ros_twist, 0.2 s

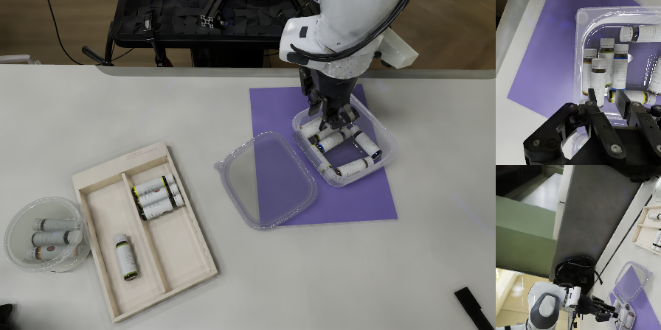R 431 99 82, -7 3 -100, 86 51 -5, 32. Camera 812 -48 617, -46 1 -89, 1 100 1

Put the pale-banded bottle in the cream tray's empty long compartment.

twist: {linear: {x: -0.003, y: 0.002, z: -0.001}, angular: {x: 0.00, y: 0.00, z: 0.00}}
gripper: {position: 0.032}
